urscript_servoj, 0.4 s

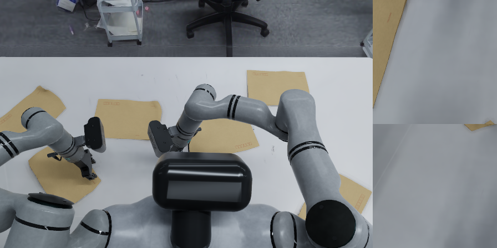R joints 77 106 -140 -65 -92 -67 131, 264 71 48, -15 30 -94, 92 40 -2, 47. L joints -20 -62 123 105 106 74 -142, 235 316 44, -1 -7 -100, -97 -25 2, 46. Camera -49 7 944, 45 1 -89, 1 -100 0
servoj([1.3473, 1.8572, -2.4392, -1.1297, -1.6105, -1.1625, 2.2786]) # right
rq_move(69) # right
servoj([-0.3419, -1.0775, 2.1535, 1.8327, 1.8433, 1.2851, -2.4790]) # left
rq_move(72) # left

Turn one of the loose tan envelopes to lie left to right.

servoj([1.4426, 1.8423, -2.4928, -1.1224, -1.6168, -1.2845, 2.1150]) # right
rq_move(72) # right
servoj([-0.4075, -1.1808, 2.2238, 1.7931, 1.9604, 1.3405, -2.4958]) # left
rq_move(74) # left
